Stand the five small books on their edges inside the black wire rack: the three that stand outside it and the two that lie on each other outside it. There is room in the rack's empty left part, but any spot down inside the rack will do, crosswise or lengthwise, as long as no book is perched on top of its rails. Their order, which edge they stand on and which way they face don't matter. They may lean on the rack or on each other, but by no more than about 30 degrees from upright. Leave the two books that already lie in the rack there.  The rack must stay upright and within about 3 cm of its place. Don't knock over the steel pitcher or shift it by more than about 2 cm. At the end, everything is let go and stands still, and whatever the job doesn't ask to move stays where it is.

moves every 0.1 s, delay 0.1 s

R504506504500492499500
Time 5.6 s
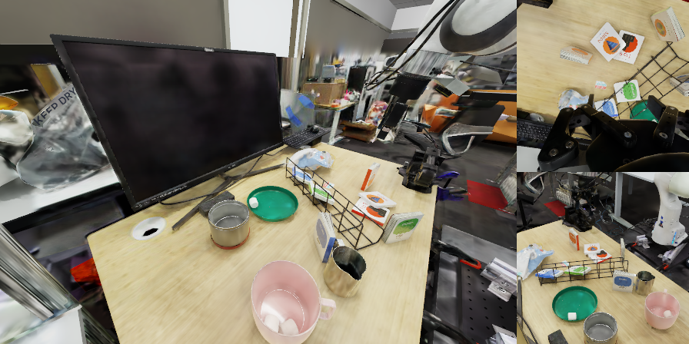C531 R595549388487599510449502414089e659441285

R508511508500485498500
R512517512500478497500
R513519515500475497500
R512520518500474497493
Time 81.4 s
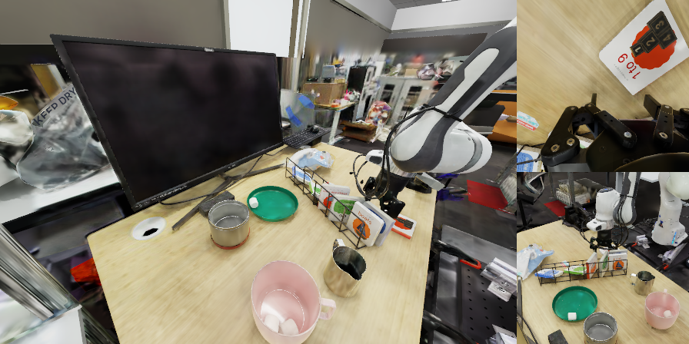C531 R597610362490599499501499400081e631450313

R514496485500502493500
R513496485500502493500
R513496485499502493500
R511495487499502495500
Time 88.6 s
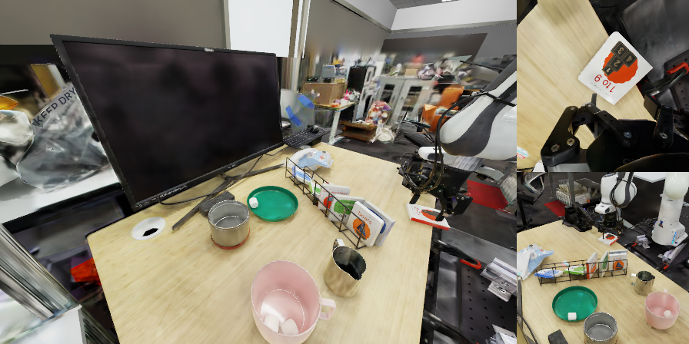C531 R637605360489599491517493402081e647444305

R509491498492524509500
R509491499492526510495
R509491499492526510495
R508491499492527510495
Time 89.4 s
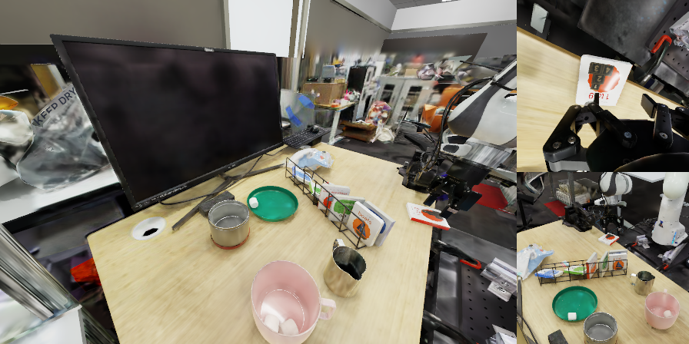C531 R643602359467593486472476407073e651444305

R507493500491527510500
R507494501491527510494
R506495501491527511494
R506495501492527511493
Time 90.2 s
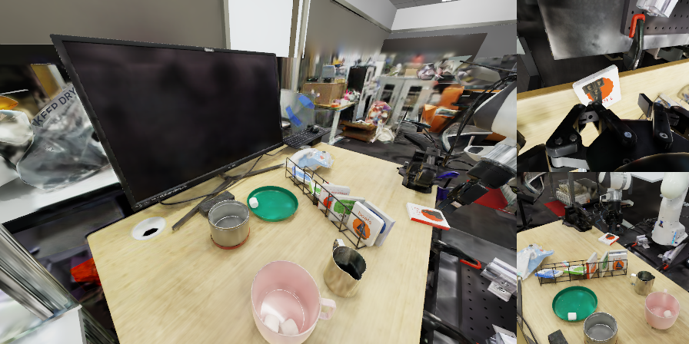C531 R648599358446584492438454437065e657444306

R506496503492527511500
R507497502492527511494
R507497502491527511494
R506498502491527511494
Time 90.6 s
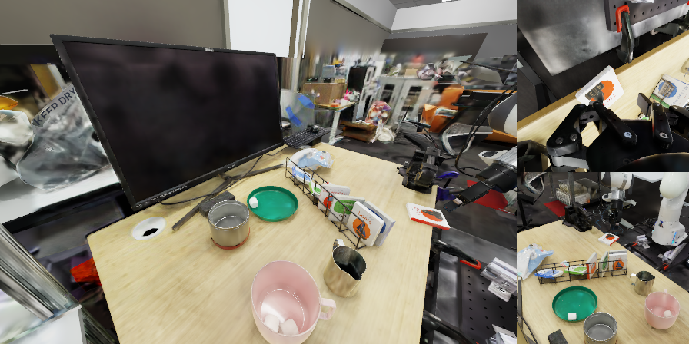C531 R651598358437578500429443458058e660445307

R506499503491527510500
R507500503491527510500
R508502502491527510500
R509506501492528511500
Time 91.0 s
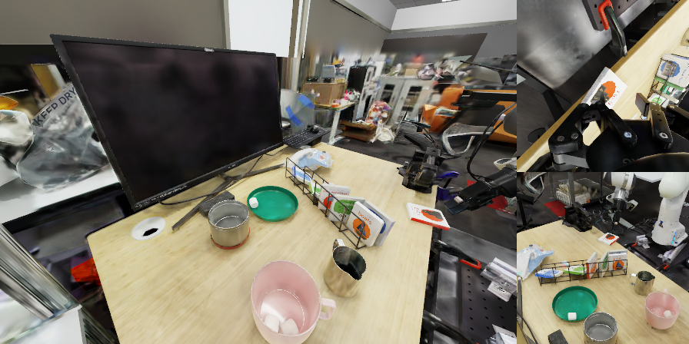C531 R653599359432573510427435482057e663446309

R509510500492528511500
R508513499492526510500e513510520
R507514498492523509500e512510521
R505513499493520508500
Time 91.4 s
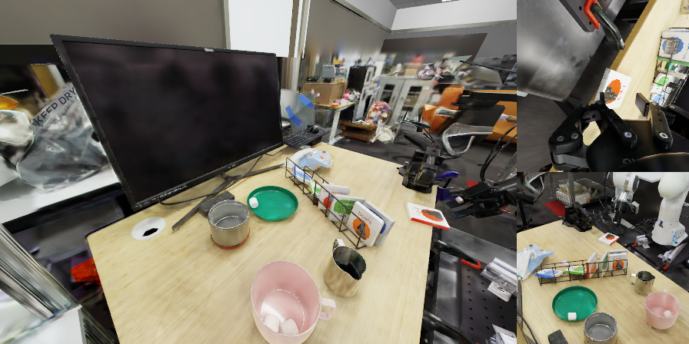C531 R656601359430568521430428502057e666447312

R501510501495513506500
R500508502496512505500
R501508503496512504500
R502508503496513505500
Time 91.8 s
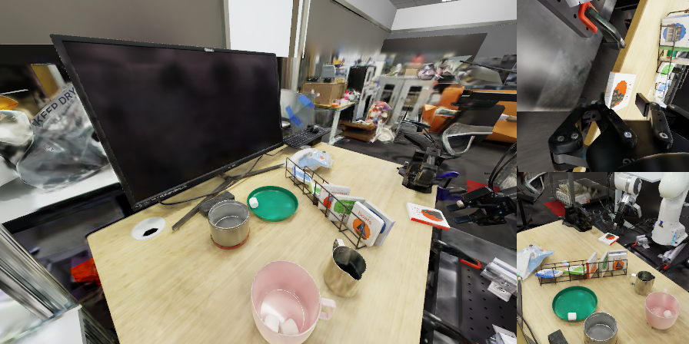C531 R657605358430566527436425516057e669450316

R503509503496513505500
R503508502496511504500
R503505502497508503500
R502503503498506503500
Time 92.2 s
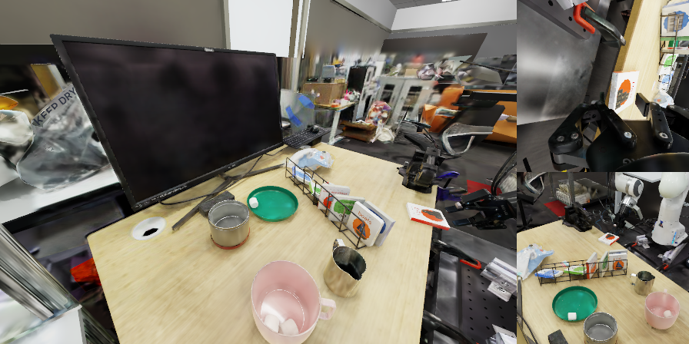C531 R658607358430565531440424524057e671451319

R502500503499505502500
R502500503500504502500
R501499502500504501500
R501499501500503501500
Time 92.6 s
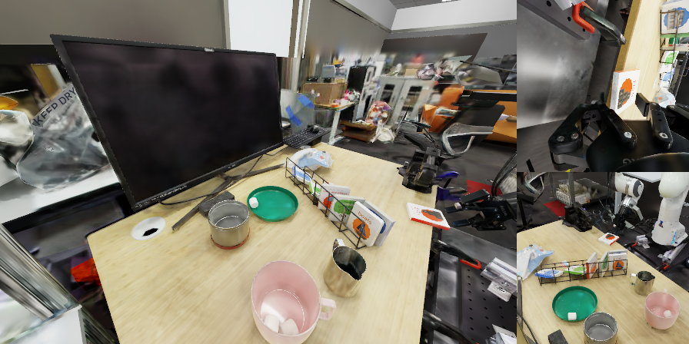C531 R658607358430564532441423526057e671452319

hold
hold
hold
hold
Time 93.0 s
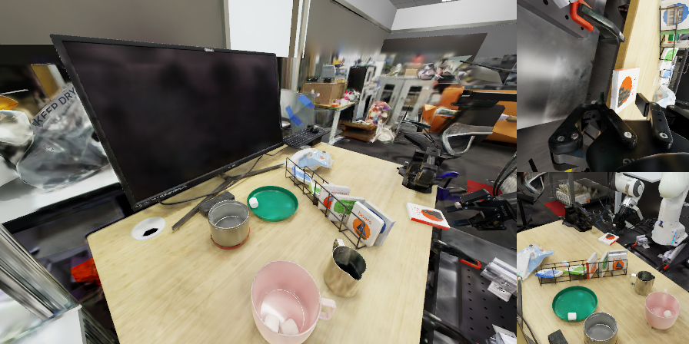C531 R658607359431564533442423527057e671452320

hold
R492506504500502500500
R485511508500503500500
R479517510
R475521509
R481518505500497499491
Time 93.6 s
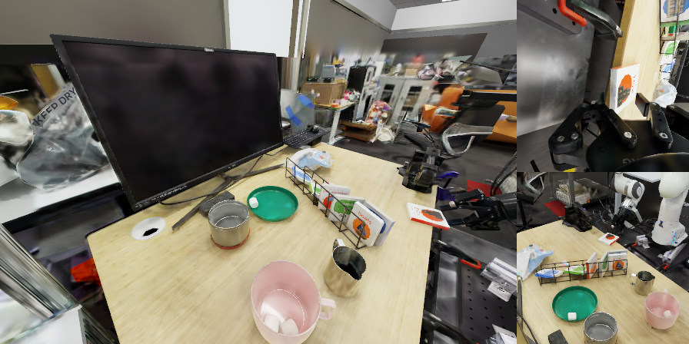C531 R656609361432563537445422530057e671453322

R488515503500497498491
R496509502500497497483
R499505502500497497489
R499502501500497497480
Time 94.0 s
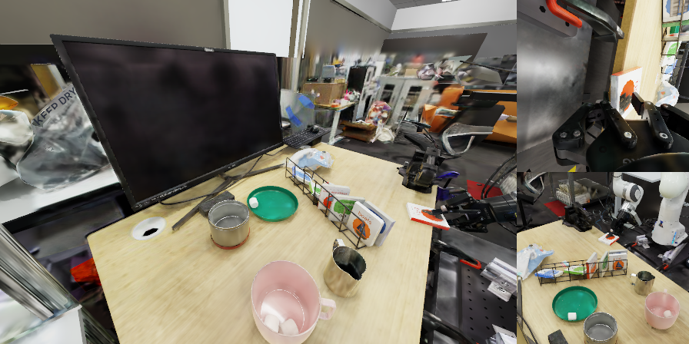C531 R652612362431562537446422530036e671455326

R499500501500497497488
R499496501500497497480
R498493501500497497487
R496487501500497497473
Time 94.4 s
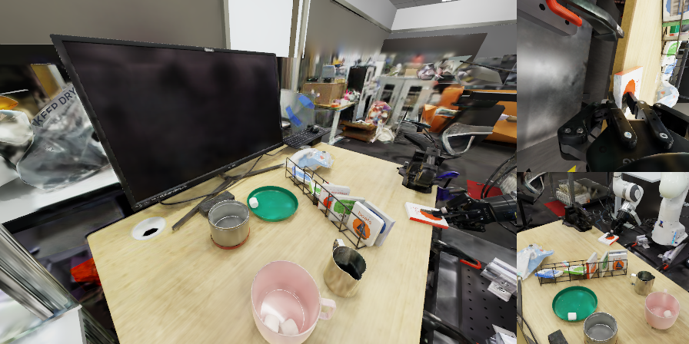C531 R652611362431562537445422530027e671455325

R494483501500497497473
R491476502499497498474
R488472502499497498475
R482464503498494494477
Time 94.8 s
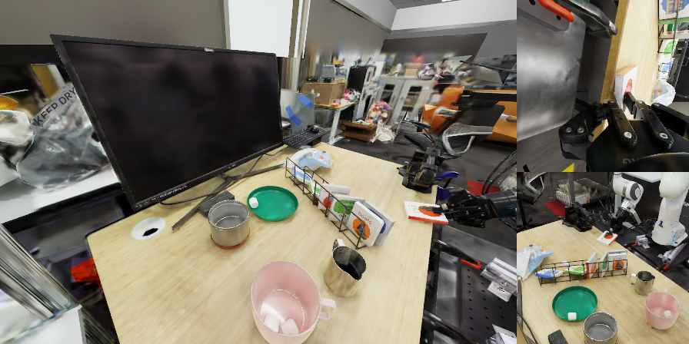C531 R652607364431562538446421529022e668451320

R476459505498491491479
R469448507497487485481
R464439508497485481484
R463437504498484478487
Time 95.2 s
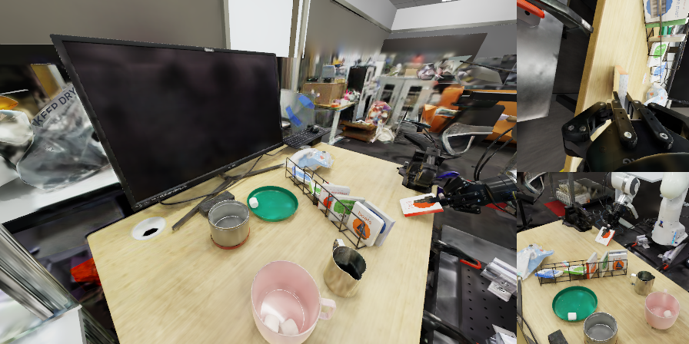C531 R644595368432567530439425526014e659445306

R466437501500484476487
R471441495501484475487
R476446491502484474490
R478450489502484474490
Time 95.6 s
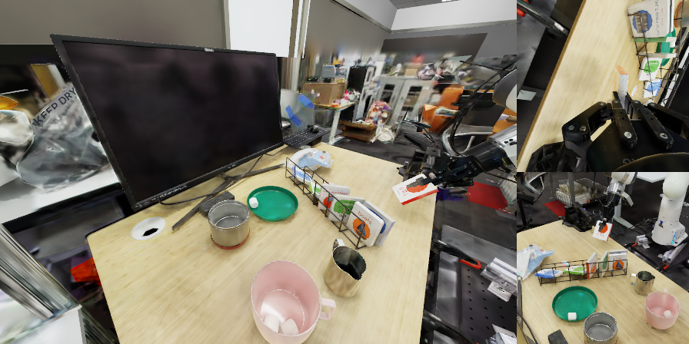C531 R633578370441579517422439515013e648442281

R479453489503484474490
R477456488503484475490
R475457486502483476490
R472461486502483476490
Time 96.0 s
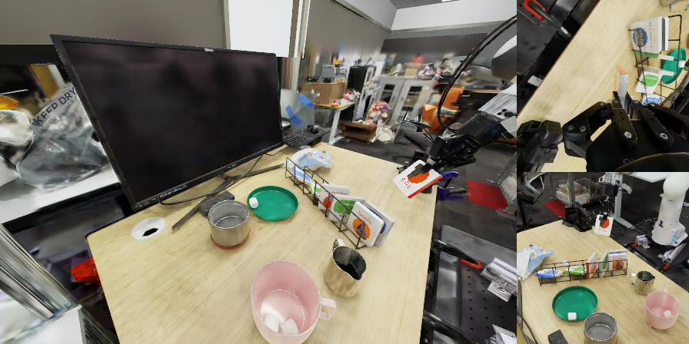C531 R625566367459591509409459500013e641445260

R469464487502483477490
R464471486502486481490
R460477484502489484490
R460482484502491487490
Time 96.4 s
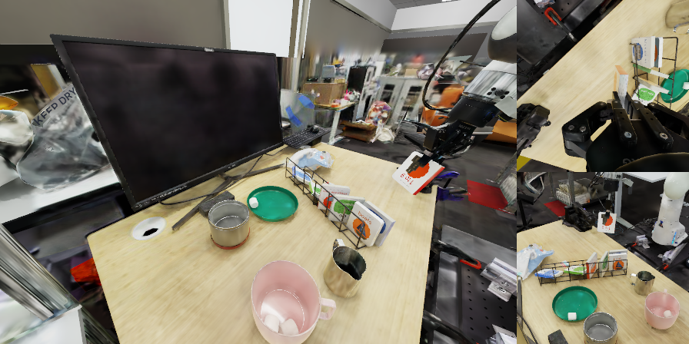C531 R615558362475597504404475487013e637450248

R459488483501492488490e504509481
R458492482501492489490e506506486
R456495481501492490490
R466496486502493492490
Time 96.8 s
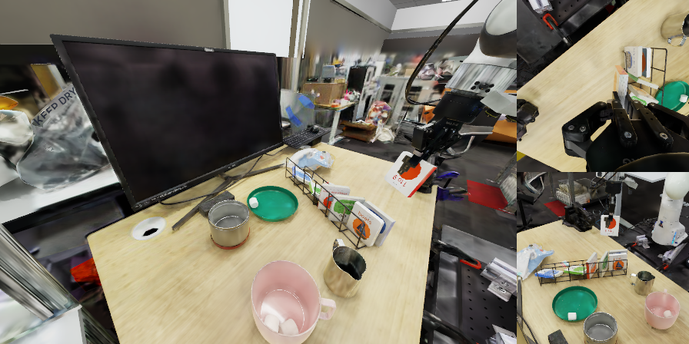C531 R604557357482598503403483481013e638453244

R466497486502493492490
R464497486501493491490
R458497483501493490490
R465497487501494492490
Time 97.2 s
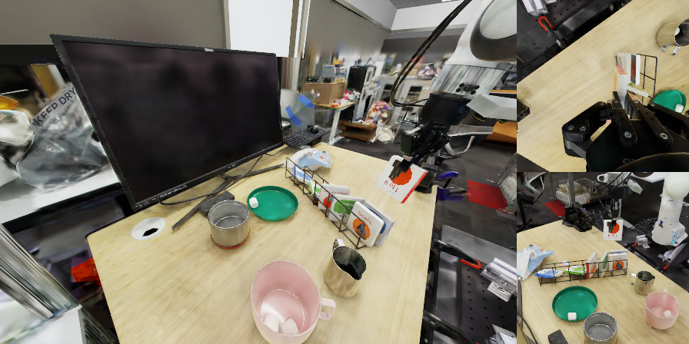C531 R594558351489599502404490476013e638453242

R462497486501493492490
R463498486501493493490
R462498486500493493490
R463498487500494493490
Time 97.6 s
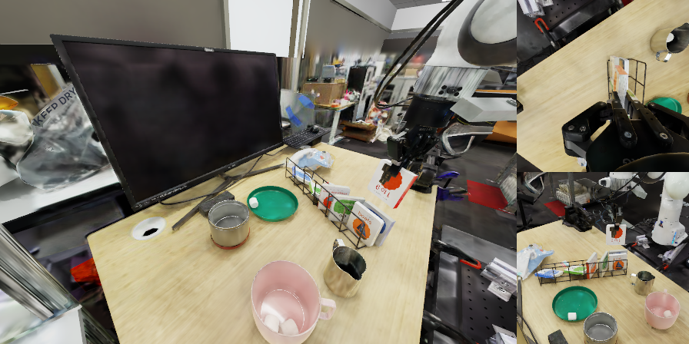C531 R585558347494600502404495472013e637453242

R472497491501495495490
R476497493501495495490
R480497494501496496490
R481497494501496496490
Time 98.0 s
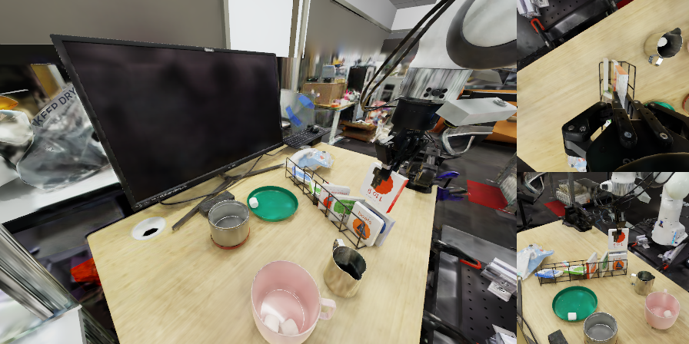C531 R578558344498600502405499468013e636453244

R482497495501496496490
R483497495501496496490
R484496496501496496490
R485496497501497496490
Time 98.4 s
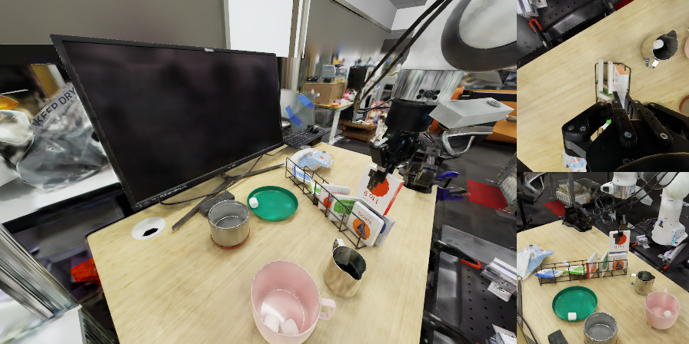C531 R574559342500600501406500467013e635452245

R485496497501497496490
R488496499501497496490e498496508
R491496500501497497490e498497507
R493496501501498498490
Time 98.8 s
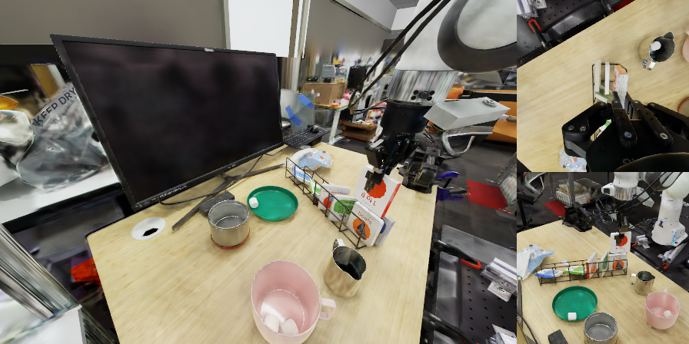C531 R572559341502600501406502466013e635452246

R493496501501498498490
R494496501501498498490
R494495502502498498490
R494496501
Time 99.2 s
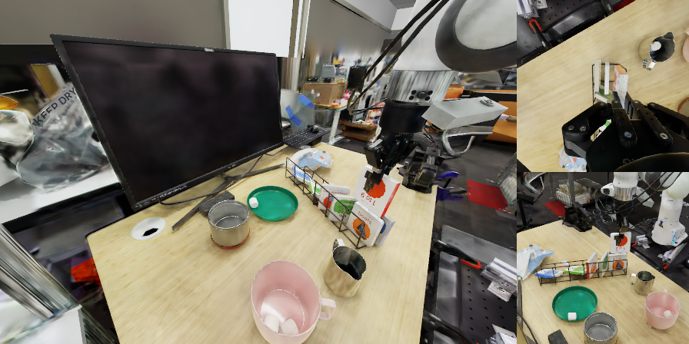C531 R572558341502600501406503465013e635451247

R496498500
hold
hold
hold
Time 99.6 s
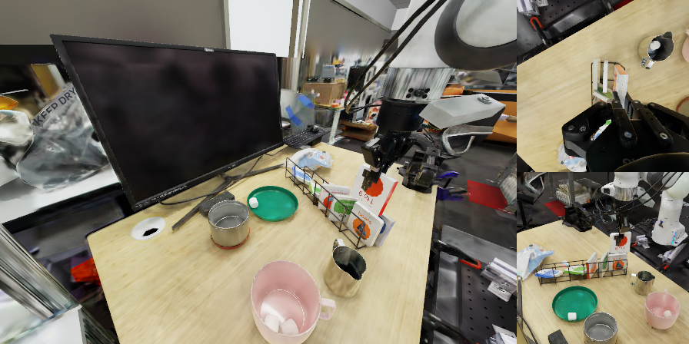C531 R570558341503600503407504464013e635451248

hold
hold
hold
hold
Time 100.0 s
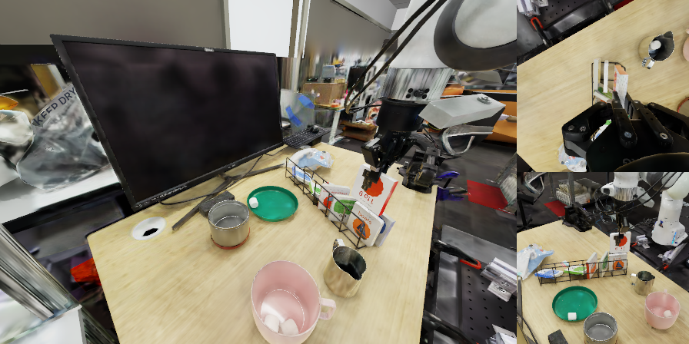C531 R570558341504600502407504464013e634451248

hold
R499511499
R497523498501499499490
R497534499
R497542501
R499545503
